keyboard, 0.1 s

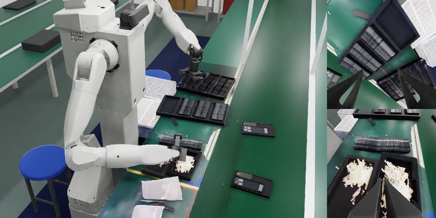R 75 1233 1378, 12 67 73, 99 1 -17, 9. L 180 1108 1909, -8 100 -5, -49 0 87, 84. Camera 1299, 0 56 83, 100 0 0

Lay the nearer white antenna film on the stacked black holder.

R> r2 w6 x3 L> x1
